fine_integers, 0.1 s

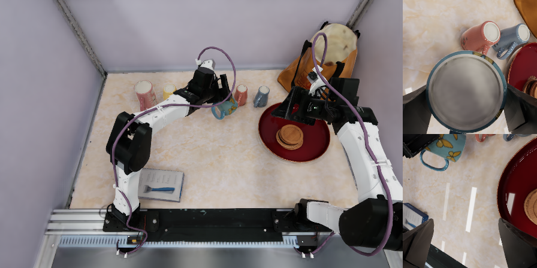R 316 -237 229, 63 51 -59, 15 -82 -55, 87. L 474 -31 145, 71 -45 -53, -22 -87 44, 84. Camera -107 17 855, 49 4 -87, 1 -100 -4
31630,-23675,22890,-23653,892,-9152,8656,47407,-3117,14466,23751,-215,11153,8372

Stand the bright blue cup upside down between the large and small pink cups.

27233,-24963,17462,-26284,-105,-8556,8713,51915,-2126,15416,24805,-1557,13320,4360
